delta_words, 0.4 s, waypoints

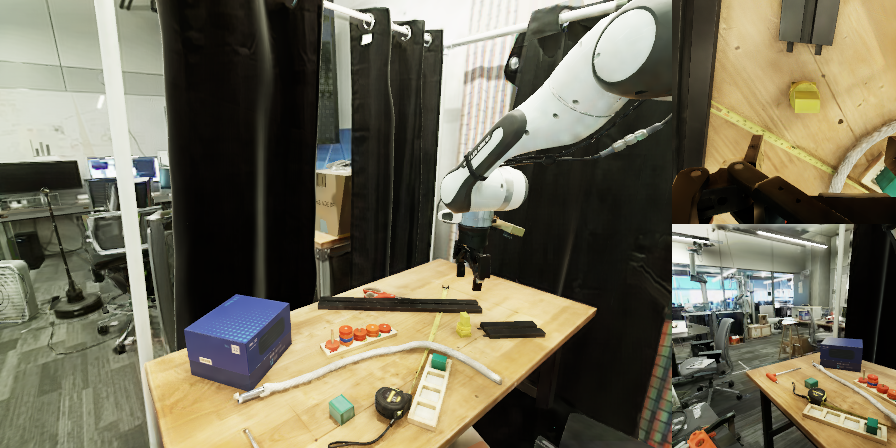R 347 380 816, 0 100 0, 9 0 -100, 82. Camera 532, -1 24 97, 100 2 0

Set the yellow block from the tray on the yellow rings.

done
